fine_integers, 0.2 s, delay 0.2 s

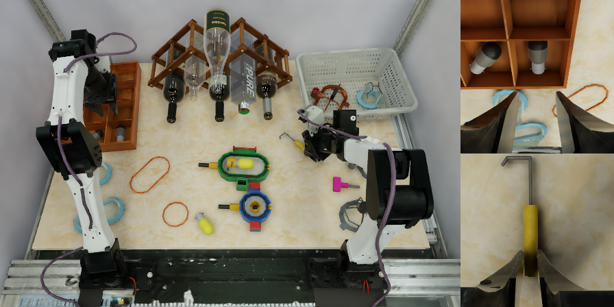R 375 -243 20, 52 47 -71, 65 -76 -2, 13. L 460 371 135, 20 2 -98, 9 -100 0, 40. Camera -153 -37 957, 48 4 -87, 0 -100 -4
37541,-24279,2036,-25081,-9244,-10143,1331,46046,37053,13481,-31141,-1475,-3149,3989

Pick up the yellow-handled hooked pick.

37751,-24193,6700,-24911,-9363,-10556,0,46063,37055,13471,-31140,-1473,-3157,3982
